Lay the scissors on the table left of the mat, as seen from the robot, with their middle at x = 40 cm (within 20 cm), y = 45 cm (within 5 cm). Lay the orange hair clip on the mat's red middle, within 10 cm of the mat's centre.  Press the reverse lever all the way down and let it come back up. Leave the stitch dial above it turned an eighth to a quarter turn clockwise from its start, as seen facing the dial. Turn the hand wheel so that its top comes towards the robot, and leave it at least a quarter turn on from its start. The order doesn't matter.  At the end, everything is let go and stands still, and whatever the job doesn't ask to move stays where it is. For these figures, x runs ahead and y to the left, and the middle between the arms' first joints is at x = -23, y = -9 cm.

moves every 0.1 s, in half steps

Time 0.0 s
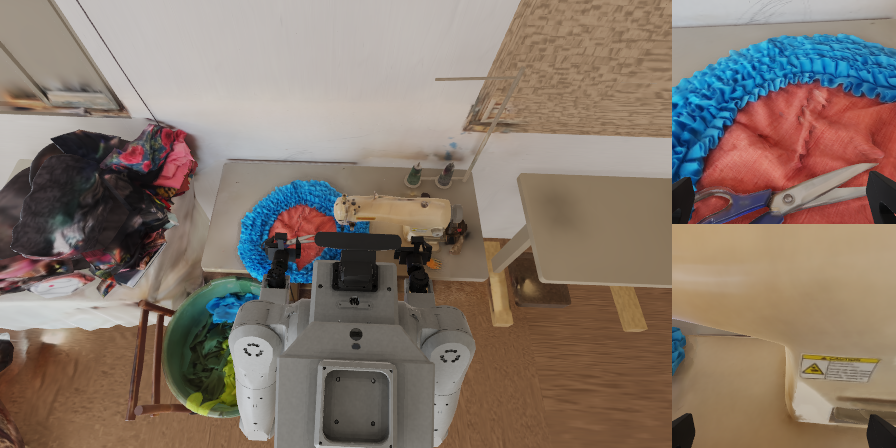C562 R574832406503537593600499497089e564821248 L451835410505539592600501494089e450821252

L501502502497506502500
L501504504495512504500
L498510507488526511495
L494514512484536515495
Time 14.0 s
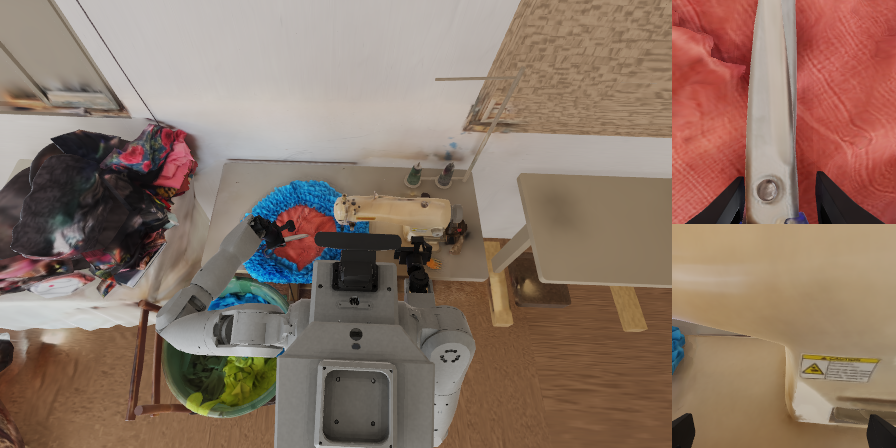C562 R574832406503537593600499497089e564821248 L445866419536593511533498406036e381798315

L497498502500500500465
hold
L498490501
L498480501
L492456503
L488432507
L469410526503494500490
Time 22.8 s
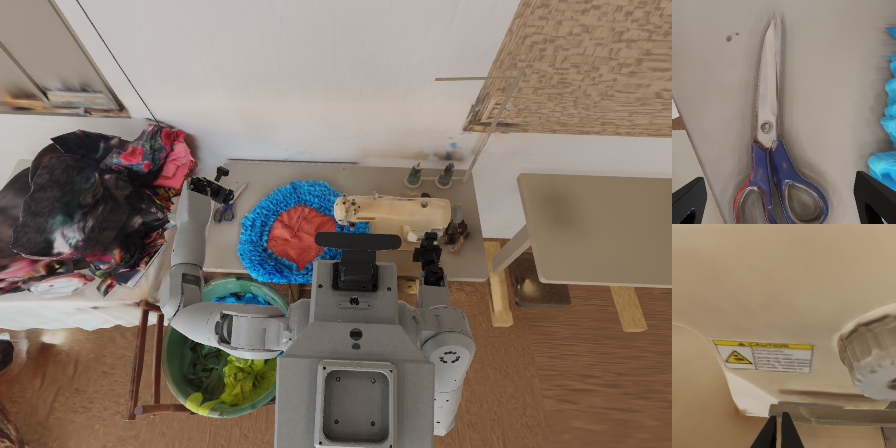C562 R589842412503546589600500497001e571824256 L383842463521588543589500455076e384795331

R520522533
R509516526
R506508518
R502502509
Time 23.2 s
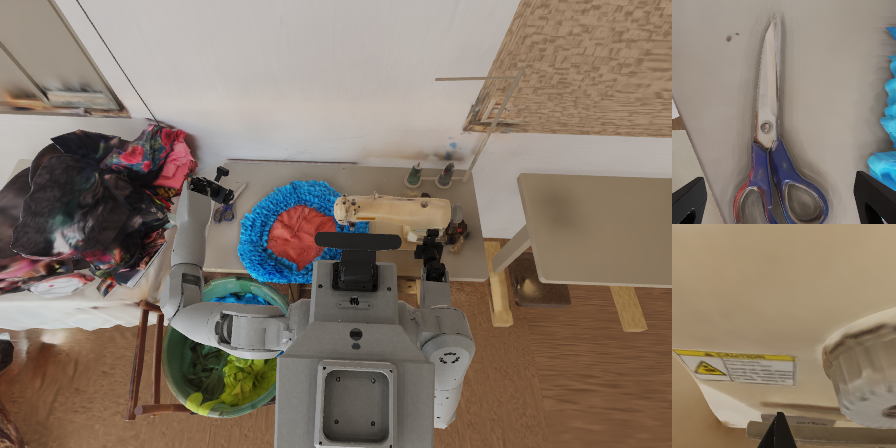C562 R591845416503547588600500497000e573825261 L383842463521588543589500455076e384795331

R501500504
hold
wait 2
R498516501
R500530503
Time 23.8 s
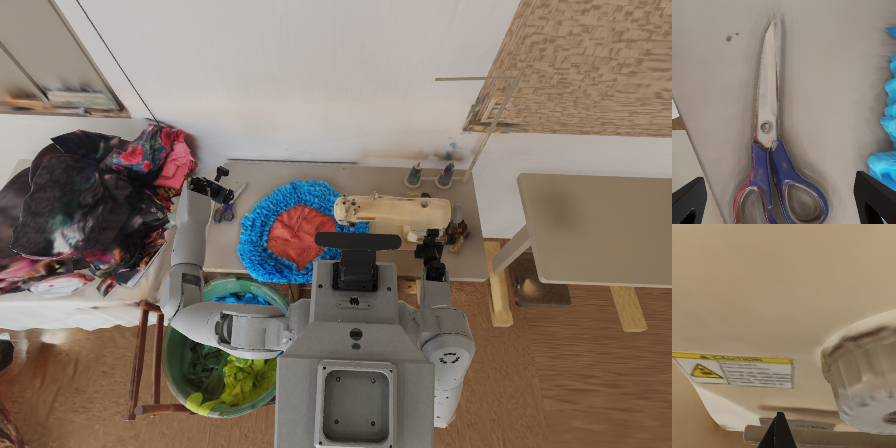C562 R592846416503546589600500497000e573825261 L383842463521588543589500455076e384795331

R498542501
R497538502
R496530501
R496528501
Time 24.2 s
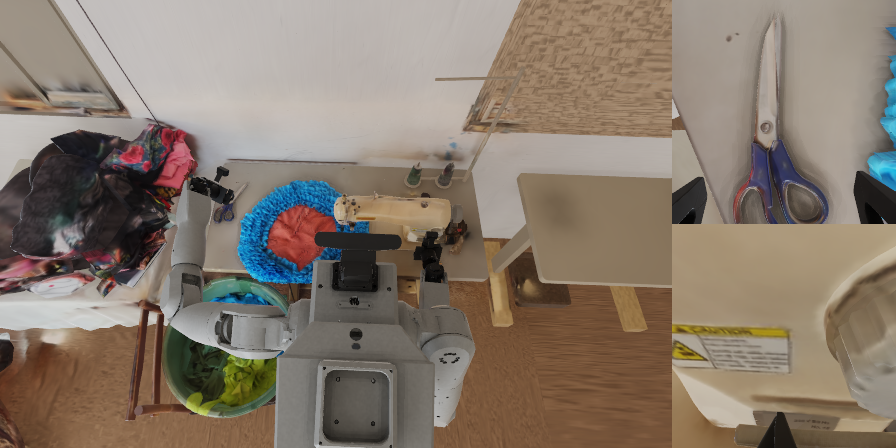C562 R592851417503545589600501497000e573825262 L383842463521588543589500455076e384795331

R494526499
R494524499
R494522499
R496522501
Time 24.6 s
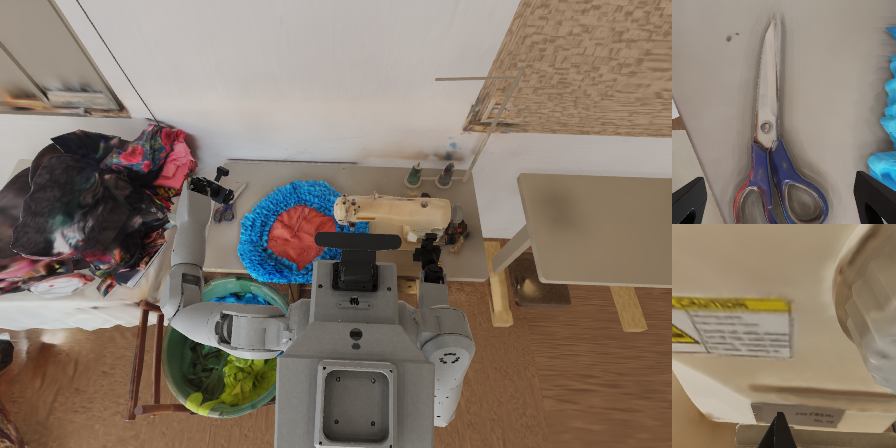C562 R592854417503545589600501497000e573825262 L383842463521588543589500455076e384795331

R494522499
R494522499
R494522499
R496520501
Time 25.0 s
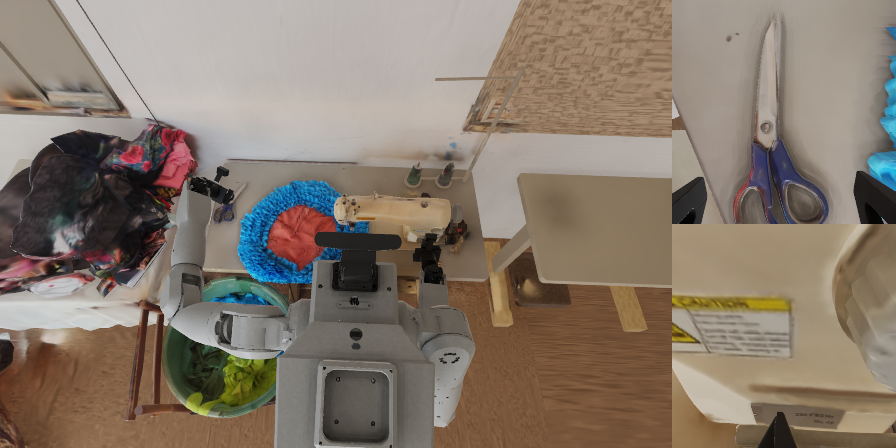C562 R592854417503544590600500497000e573825262 L383842463521588543589500455076e384795331

R496518501
R494520499
R494520499
R496520501
R494520499
R494520499
R496514498
R496510498
R496498498
R498484497
R500462490499500496514
R506444481503498490507
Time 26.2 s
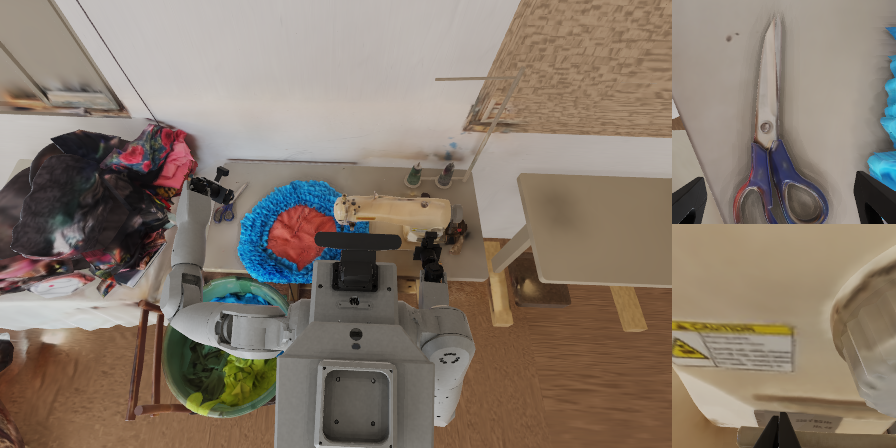C562 R591849417503545589600499497004e574825260 L383842463521588543589500455076e384795331

R512438459514494472521
R518452437522490456514
R524468442528488447527
R522480459525486446518
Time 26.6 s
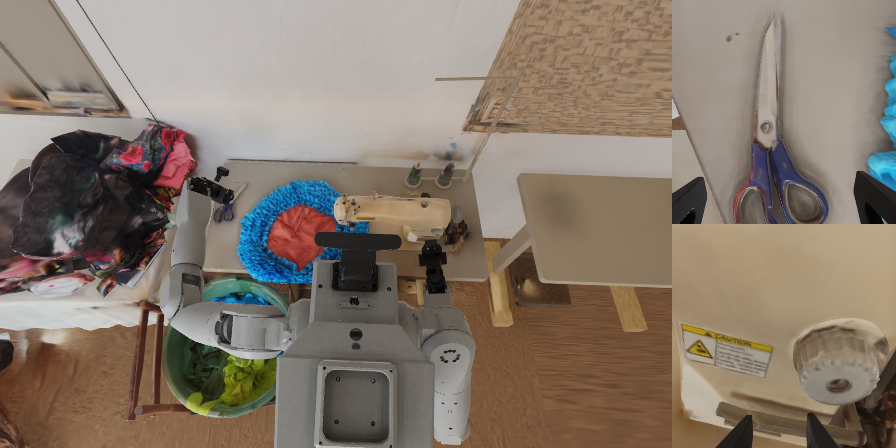C562 R595839408508527596595470501032e582819249 L383842463521588543589500455076e384795331

R523480480527486445526
R525476494528486444517
R522486496523488450520
R518490497519488458512
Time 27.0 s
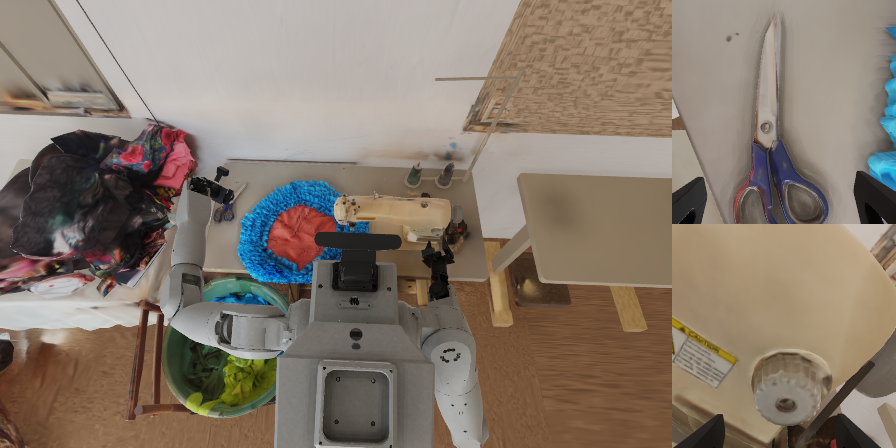C562 R600833408506505600578438499060e592815246 L383842463521588543589500455076e384795331

R512496496514492472510
R506500495508496484505
R500502497502498493500
R496504495
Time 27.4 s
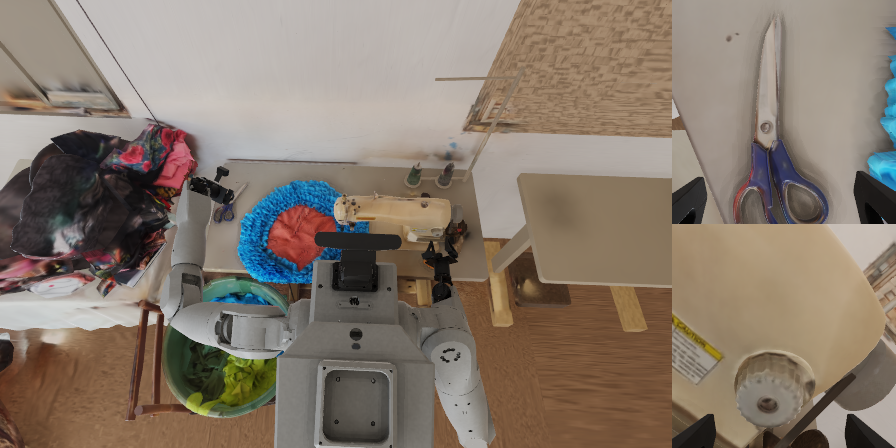C562 R602832408503499600572430497067e596814247 L383842463521588543589500455076e384795331

R496504495
R498504497
R498504497
hold
hold
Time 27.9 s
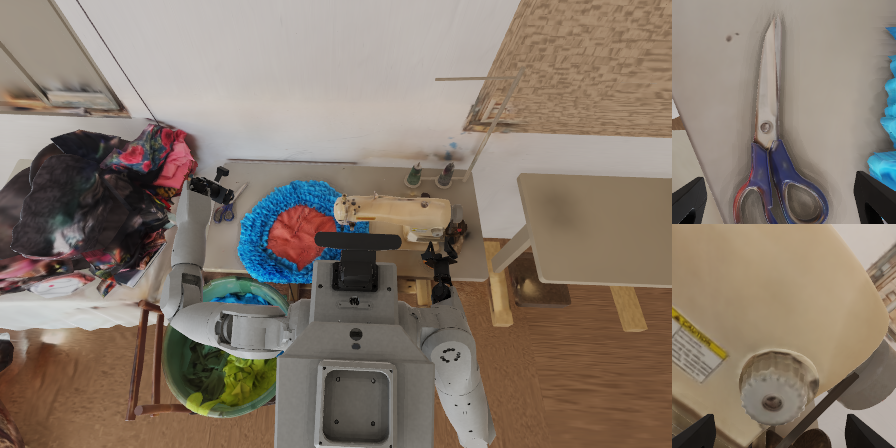C562 R601833408503499600571430498067e596814246 L383842463521588543589500455076e384795331

hold
R502502506
R501502512
R502504523
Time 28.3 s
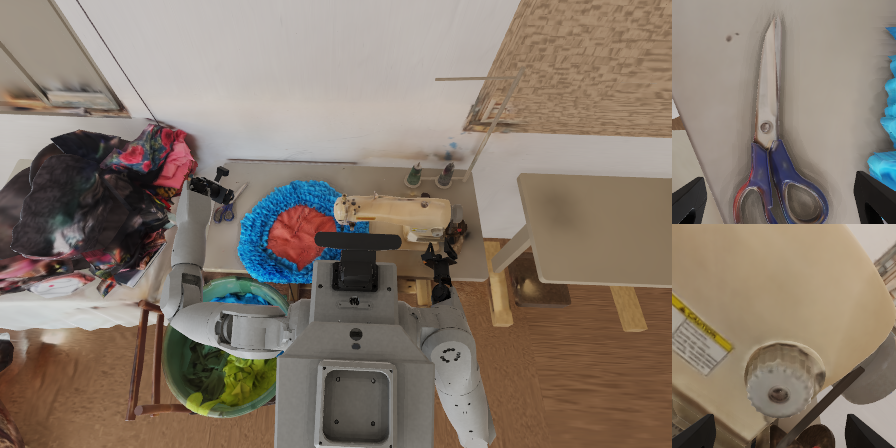C562 R602834408503501600571430498067e596814247 L383842463521588543589500455076e384795331

R502502529
R501498532
R501496522
R499500516
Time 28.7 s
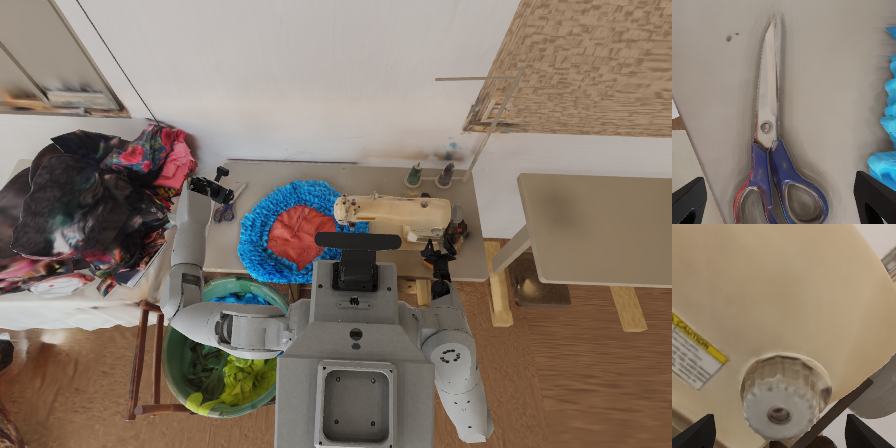C562 R602835412503500600571430498067e596816251 L383842463521588543589500455076e384795331

R502502516
R502502519
R503500520
R502500519
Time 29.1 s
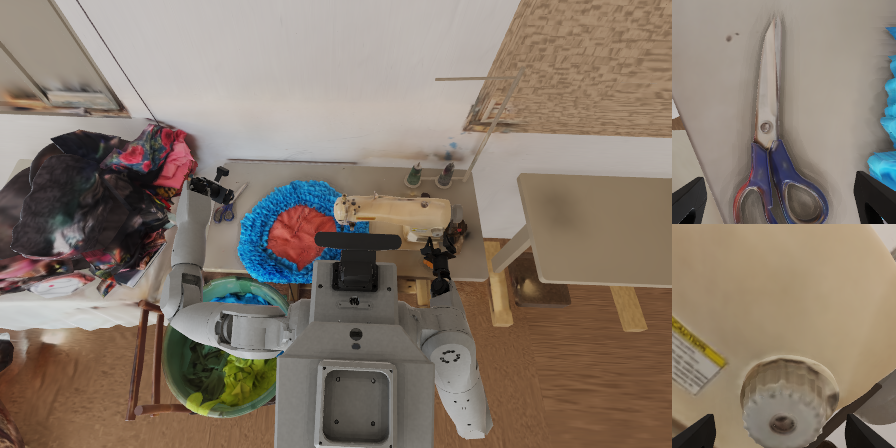C562 R602835414503500600571430498067e596817253 L383842463521588543589500455076e384795331

R501500514
R500498510500500500460
R499498506500500500460
R500498503500500500460
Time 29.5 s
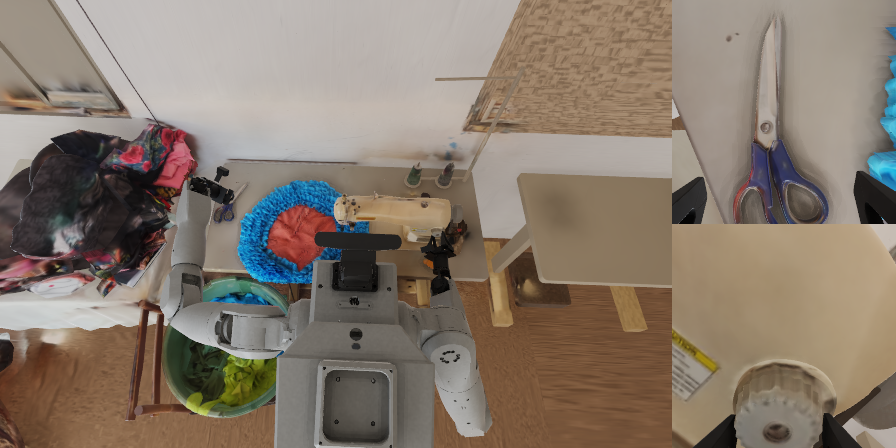C562 R602835416504499600571430496044e597818254 L383842463521588543589500455076e384795331

R495502504499500498460
R495502504499500498460
R497502502498498501460
R497502502
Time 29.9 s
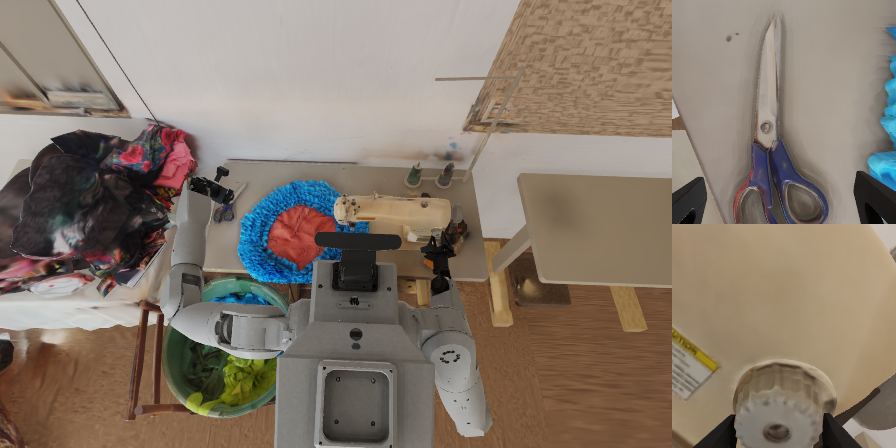C562 R602835416504499600571429496044e596818254 L383842463521588543589500455076e384795331

R495502504
R497502502
R497502502
R495502504
R495502504
R497502502
R495502504
R495502504499498518490
R495502504499498536490
R495504504500498557490
R494502502501498574490
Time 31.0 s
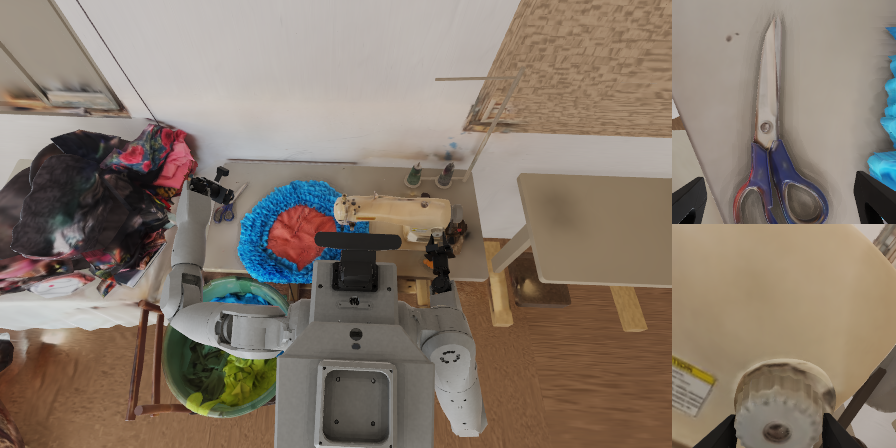C562 R602835416503499600589454496044e592819254 L383842463521588543589500455076e384795331

R495502504501498582490
R495500504501500579490
R495500504503500578490
R495500504501500579490
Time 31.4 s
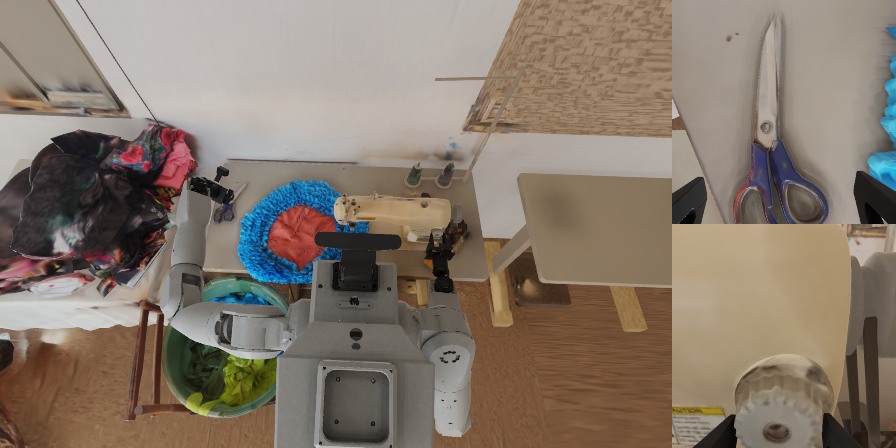C562 R602835416504499600600509497044e582822255 L383842463521588543589500455076e384795331

R498500504502500563490
R498500504500500547490
R500500503501500524490
R500500503499500508490
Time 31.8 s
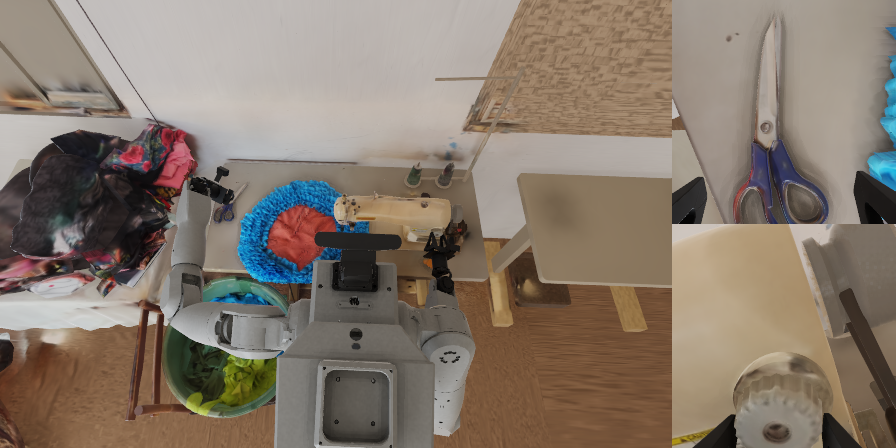C562 R601835416504499600593536497044e576823256 L383842463521588543589500455076e384795331

hold
hold
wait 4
R500500503498498501521
R500500503498498501521
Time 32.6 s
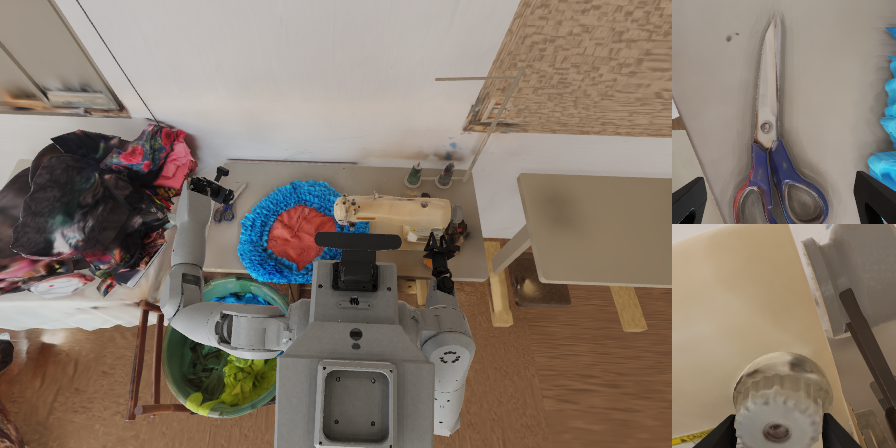C562 R601836416504499600593536497052e576823256 L383842463521588543589500455076e384795331

R501500504498500501519
R502496503
R502496503
hold
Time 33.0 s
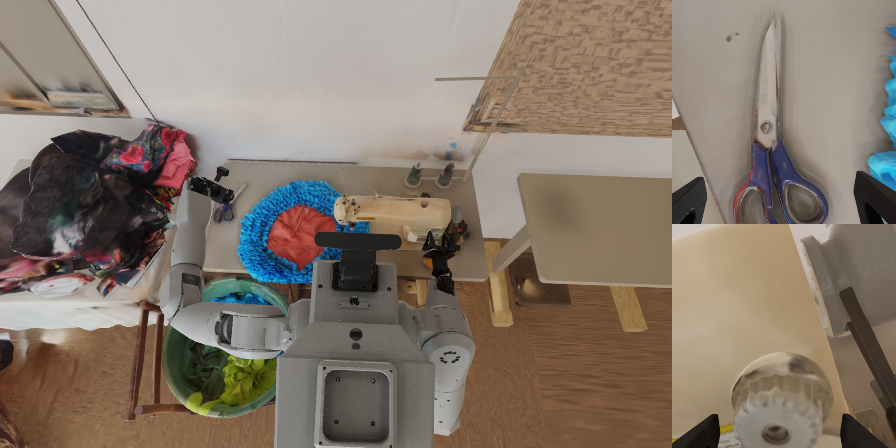C562 R602835416503500600593536497062e576823256 L383842463521588543589500455076e384795331

hold
R500498487
R500498473
R521480464506486495507
R537464460510470490507
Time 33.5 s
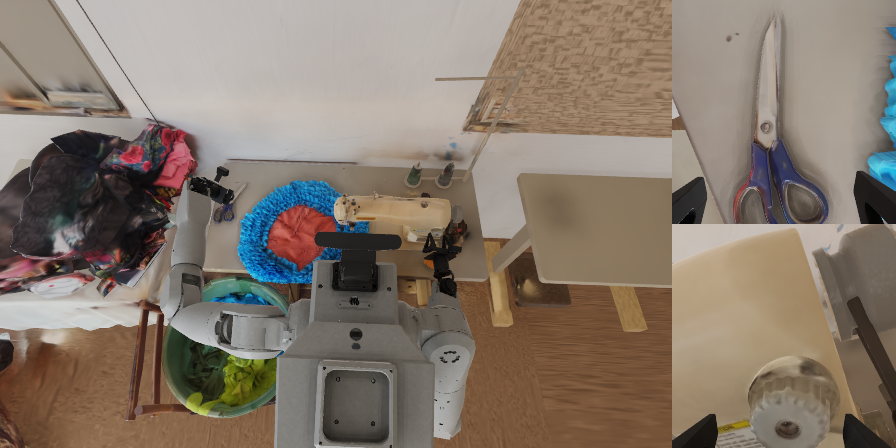C562 R602832412496496600593536505067e578822254 L383842463521588543589500455076e384795331

R562452479511464484515
R559456499510470483512
R547462510511468484507
R531464512510470490500
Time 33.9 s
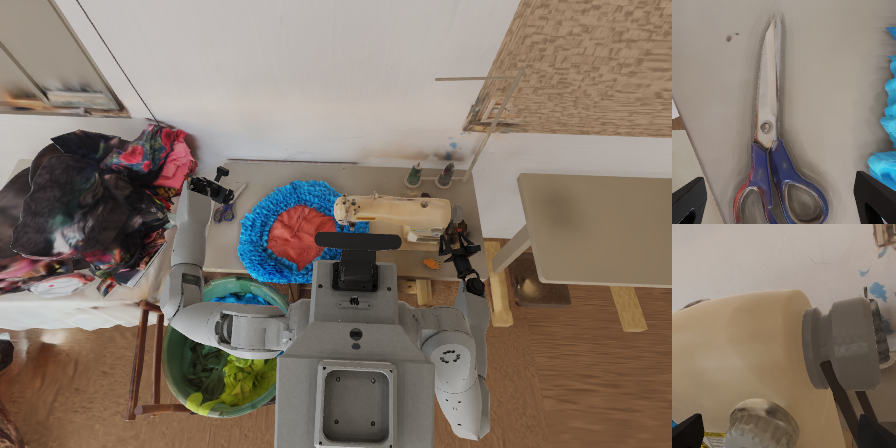C562 R612824410473490596592526529079e597817255 L383842463521588543589500455076e384795331

R539466518508468484507
R538468517507474482507
R537462522507468480500
R530466517506472485500
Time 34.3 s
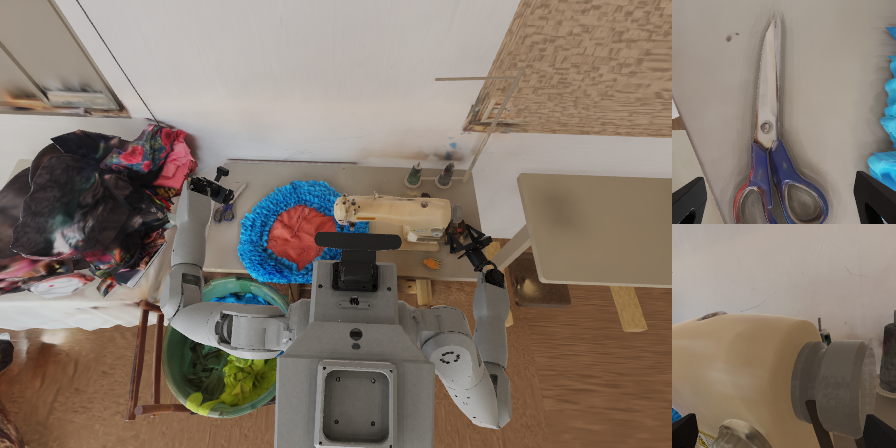C562 R618819413452490587586515549086e612813262 L383842463521588543589500455076e384795331

R528470524504468479500
R521478522503474480500
R523474528505470476500
R517478522503474480500
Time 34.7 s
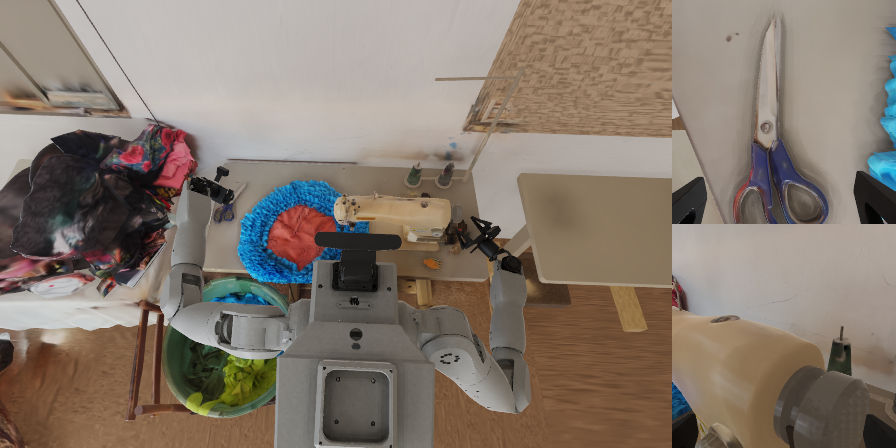C562 R622814417435495575575503566086e626808272 L383842463521588543589500455076e384795331

R513482530501470474500
R510486523502476479500
R510484530501470472500
R512484523502478479500
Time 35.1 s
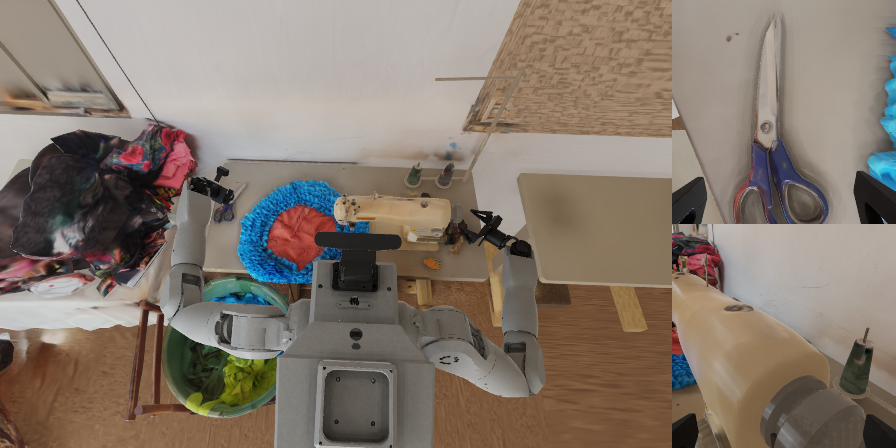C562 R623812421421506561561493579086e636801283 L383842463521588543589500455076e384795331

R514484532498470467500
R513478530498470467500
R512484529495470466500
R520474533492472459500
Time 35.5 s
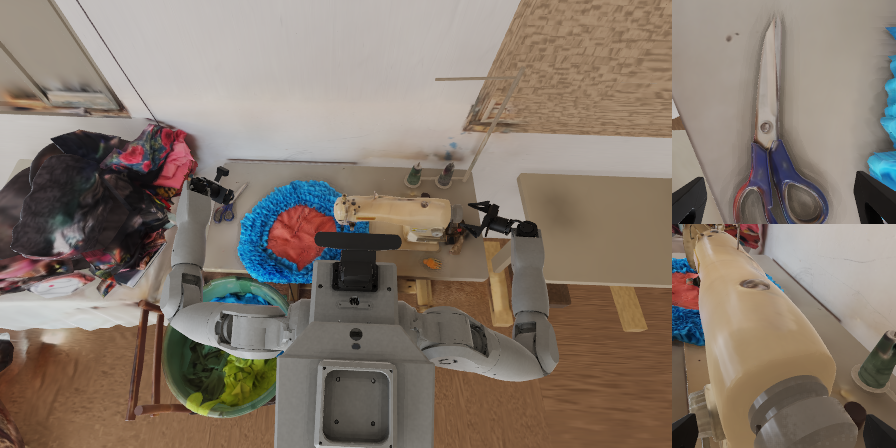C562 R623811425414525544542485590086e645793296 L383842463521588543589500455076e384795331

R518482531486470448500
R513490528479470438500
R516486528475474434500e545414581
R518492524471476427500e539414583
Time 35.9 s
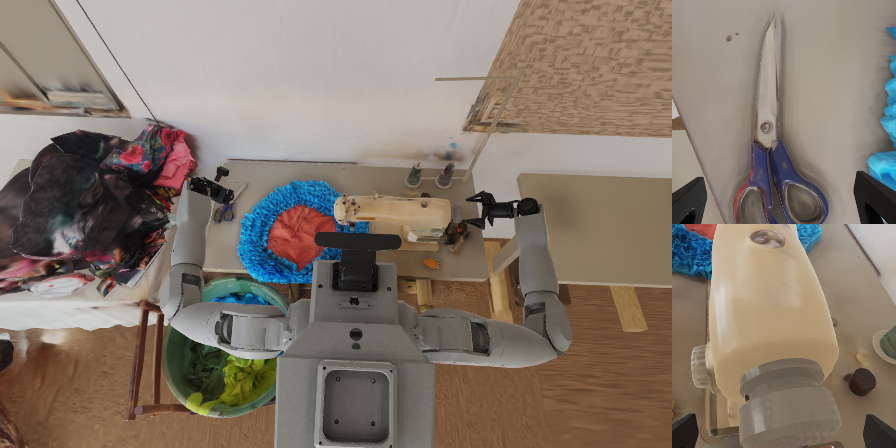C562 R624812429420555526522487597086e651782307 L383842463521588543589500455076e384795331

R518492521466476421500e530418590
R518492521466476421500e519426593
R517490520466476421500e510432597
R517488520470480430500e509436586
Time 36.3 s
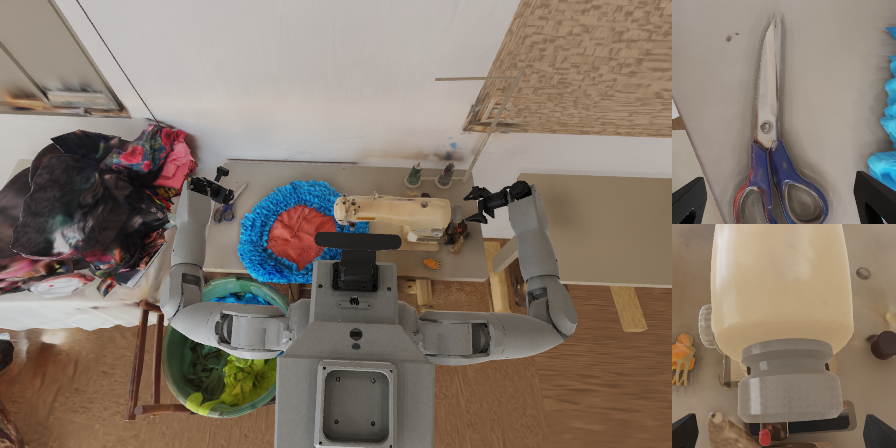C562 R624813430436576510510495599086e654775317 L383842463521588543589500455076e384795331

R519486518475484439500e509440576
R519482516481488452500e507450560
R520480513488492464500e507460542
R516478511495496476500e505472526
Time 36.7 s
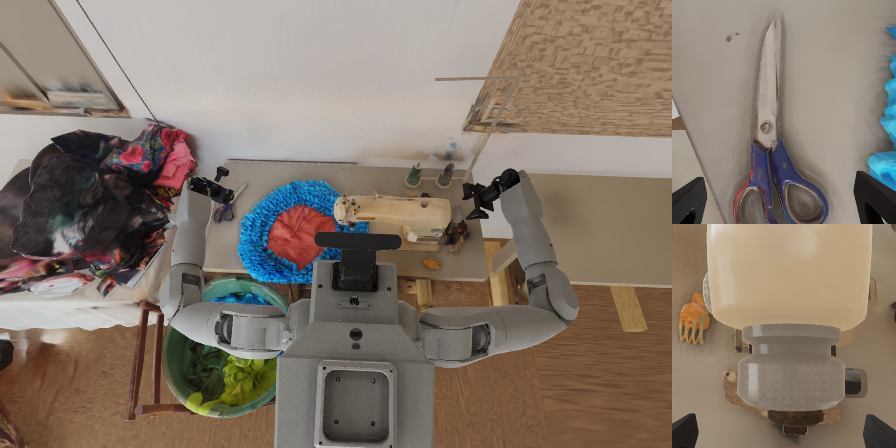C562 R626813432454589498504504600086e654770324 L383842463521588543589500455076e384795331

R509480508500498490500
R505488504
R505502496
R502506496
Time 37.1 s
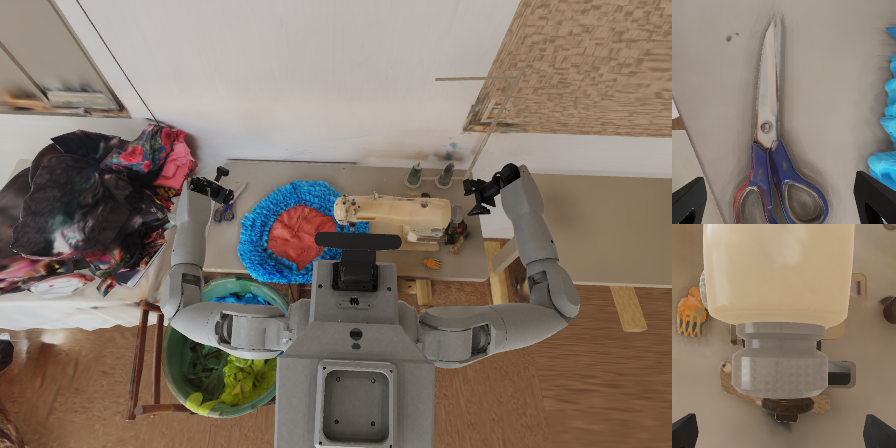C562 R626810433456590499503502600086e655768326 L383842463521588543589500455076e384795331

R502506496
R500504497
hold
hold
R499514498
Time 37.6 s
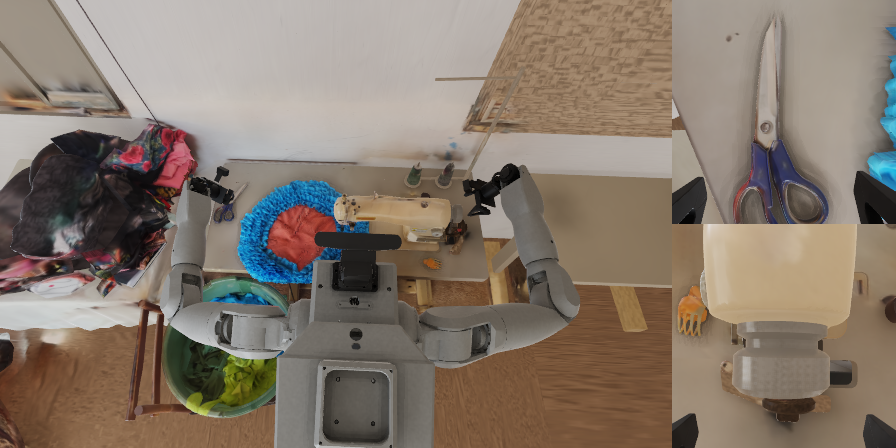C562 R626810433456590499503503600086e655768326 L383842463521588543589500455076e384795331

R494526499
R487540500
R483544500e501498502
R481542502e501496502
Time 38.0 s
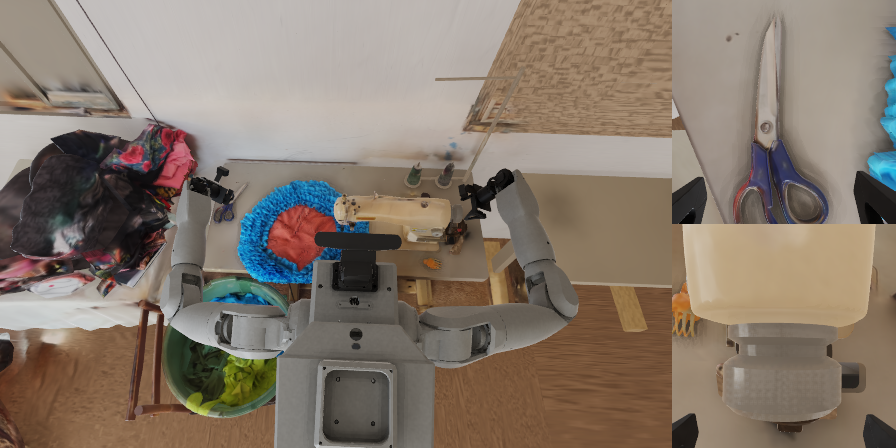C562 R624820431457590497503504600086e654769325 L383842463521588543589500455076e384795331

R490522500
R497502510
R496504508
R492510506
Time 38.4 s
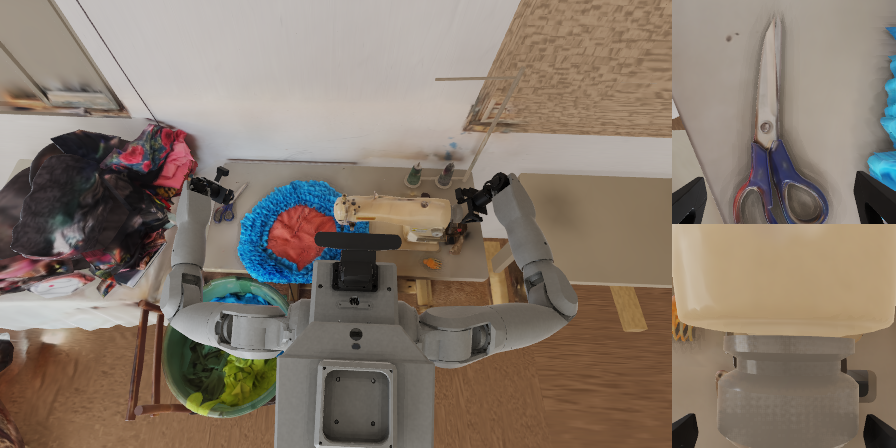C562 R623822432457590498503504600086e654769325 L383842463521588543589500455076e384795331

R491512504e502490503
R488512504e505490504
R491508502
R496498508
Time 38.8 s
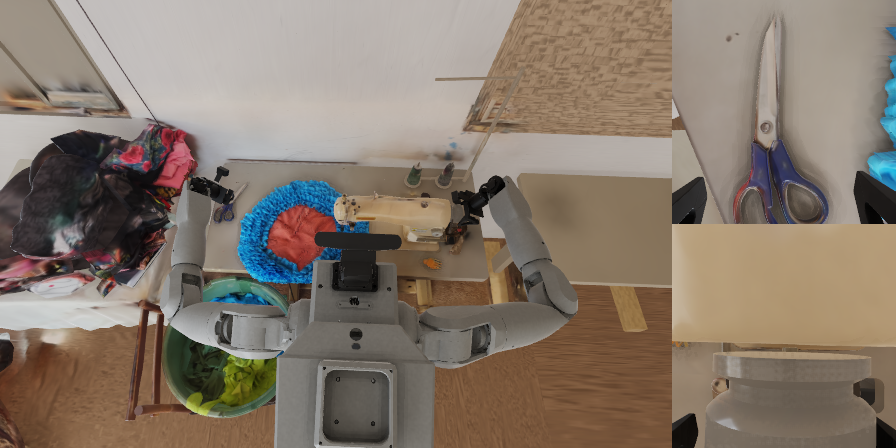C562 R621827431457590497503505600086e654769325 L383842463521588543589500455076e384795331

R498498507501502502460
R498496507501500502460
R499496498498500501460
R499496498498500501460
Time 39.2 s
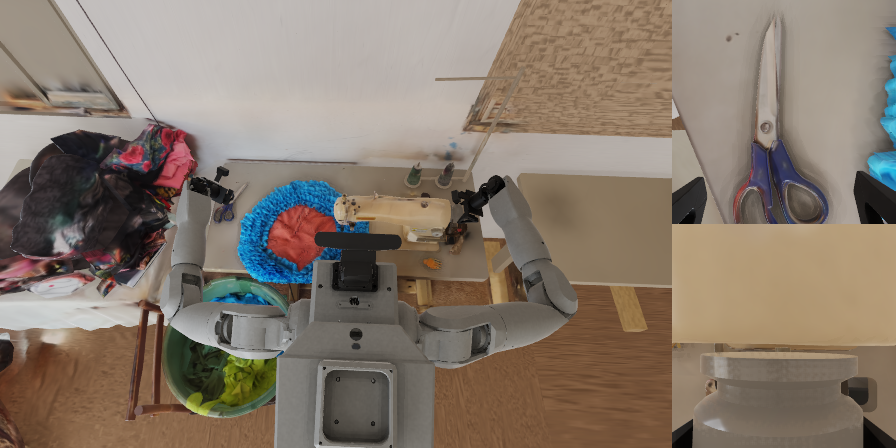C562 R621827432457590499504503600074e654769326 L383842463521588543589500455076e384795331

R497496500498498501460
R497494500
R499496498
hold
